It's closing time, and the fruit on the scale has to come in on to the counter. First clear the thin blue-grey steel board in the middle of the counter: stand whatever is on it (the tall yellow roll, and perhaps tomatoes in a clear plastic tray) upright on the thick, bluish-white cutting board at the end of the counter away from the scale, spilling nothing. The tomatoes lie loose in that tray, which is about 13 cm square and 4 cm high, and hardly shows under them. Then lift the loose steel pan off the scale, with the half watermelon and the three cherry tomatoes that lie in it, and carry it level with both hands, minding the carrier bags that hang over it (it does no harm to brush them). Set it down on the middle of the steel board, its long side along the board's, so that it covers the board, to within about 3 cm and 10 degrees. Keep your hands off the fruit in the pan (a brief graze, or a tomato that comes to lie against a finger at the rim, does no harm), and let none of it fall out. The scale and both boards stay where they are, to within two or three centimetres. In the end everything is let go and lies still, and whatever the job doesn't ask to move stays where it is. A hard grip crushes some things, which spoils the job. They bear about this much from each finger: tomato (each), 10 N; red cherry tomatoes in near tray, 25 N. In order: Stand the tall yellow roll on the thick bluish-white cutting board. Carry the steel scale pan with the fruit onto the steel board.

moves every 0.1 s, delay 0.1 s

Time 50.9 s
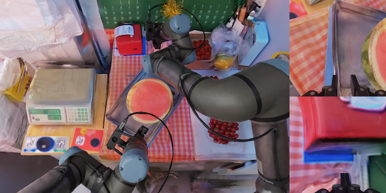C565 R510723433466582546502452588000 L493714303497587550551458575023

R505503501
R506503501
R506504501500500499500
R506504501
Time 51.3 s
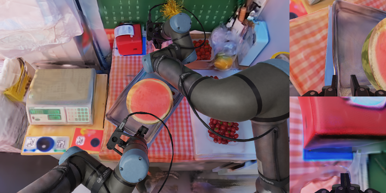C565 R511723434466582546501452588000 L493714303497587550551458575023

R506504501
R506504501500500498500
R506504501
R506504501
